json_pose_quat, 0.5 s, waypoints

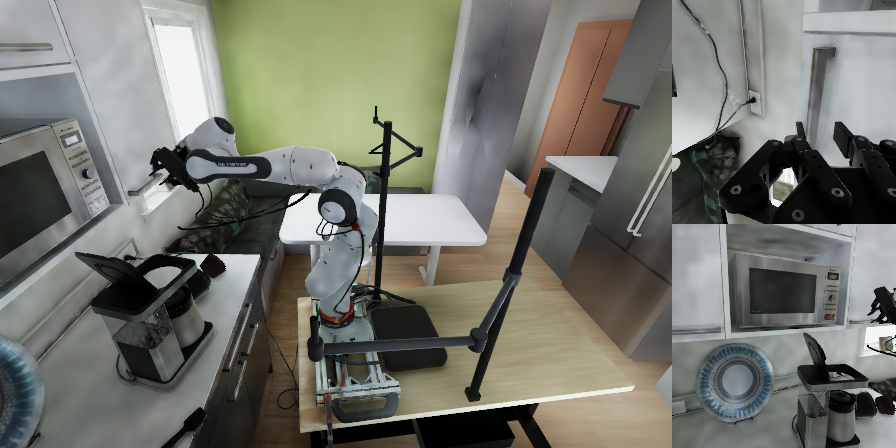R 590 -194 561, 80 -23 -56, 56 -5 83, 37. Camera 79 891 976, -8 -86 -50, -100 9 0
{"arm": {"position": [0.590, -0.194, 0.561], "rotation": [0.391, 0.675, 0.568, 0.263], "gripper": 0.037}}

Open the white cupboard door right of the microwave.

{"arm": {"position": [0.623, -0.204, 0.538], "rotation": [0.386, 0.679, 0.567, 0.261]}}
